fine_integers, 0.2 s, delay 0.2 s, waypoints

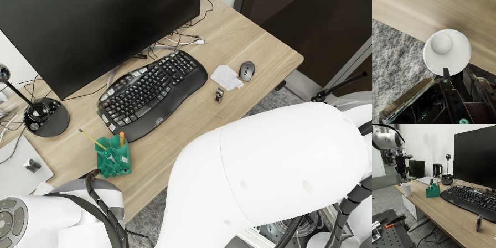R 480 461 181, 2 -3 -100, 50 -87 4, 25. Camera 309 311 857, 34 -30 -89, -64 -77 1
48016,46095,18067,29985,7996,225,2481

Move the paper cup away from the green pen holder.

49047,47092,14566,30290,8360,-104,2460
